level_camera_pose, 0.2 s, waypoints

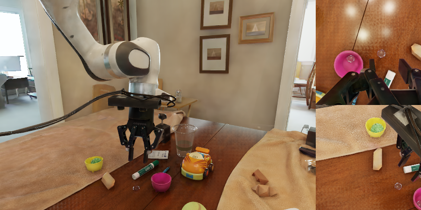R -59 310 550, -7 95 -29, -97 1 26, 42. Camera 404, 0 26 97, 100 0 0
R485577388493595471403501526042

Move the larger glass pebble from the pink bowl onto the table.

R485576387492595471404500526042
